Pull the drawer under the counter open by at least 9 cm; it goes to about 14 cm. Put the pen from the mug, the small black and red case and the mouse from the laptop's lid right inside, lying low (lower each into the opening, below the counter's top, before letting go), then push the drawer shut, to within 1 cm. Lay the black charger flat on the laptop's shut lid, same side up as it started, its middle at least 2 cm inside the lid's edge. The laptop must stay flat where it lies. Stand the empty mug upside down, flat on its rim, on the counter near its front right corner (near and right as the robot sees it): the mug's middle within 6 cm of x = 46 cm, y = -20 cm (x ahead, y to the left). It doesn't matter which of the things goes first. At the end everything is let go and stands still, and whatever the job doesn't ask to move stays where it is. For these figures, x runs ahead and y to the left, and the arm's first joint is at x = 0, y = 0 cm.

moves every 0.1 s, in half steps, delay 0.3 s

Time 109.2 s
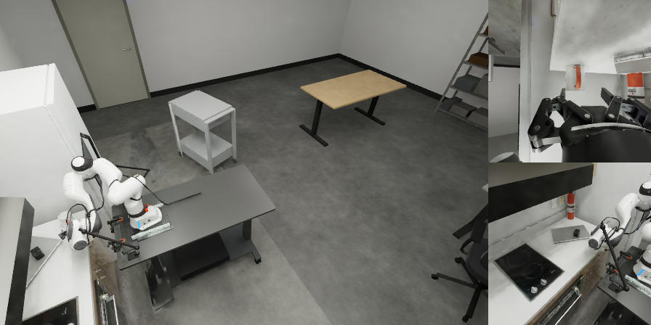C541 R202876516433537564431500428082e237790572

R497494499
R497494499
R497494499
R497494499
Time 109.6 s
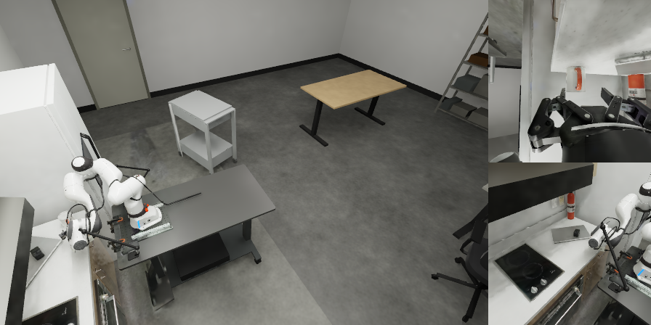C541 R202876516434538564430500428082e237791572

R498496501
R498496501
hold
hold
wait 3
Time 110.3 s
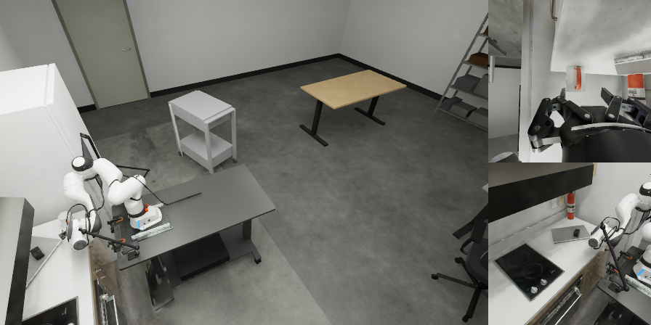C541 R202876516434538564431500428082e237791572

hold
hold
hold
hold
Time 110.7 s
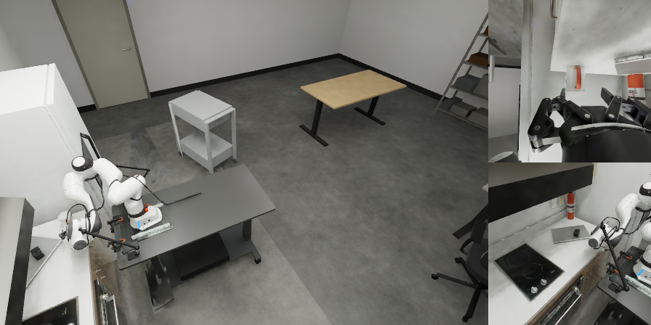C541 R202876516434538564431501428082e237791572

hold
hold
hold
hold
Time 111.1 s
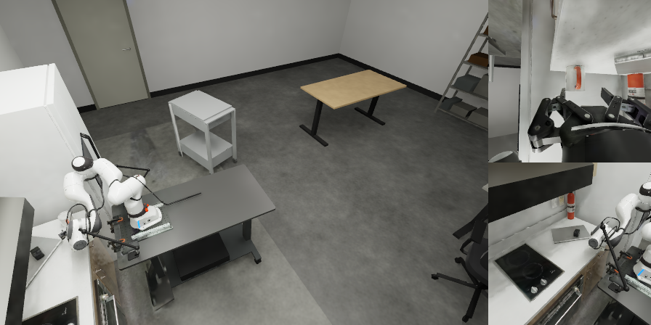C541 R202876516433538564431500428082e237791572

done
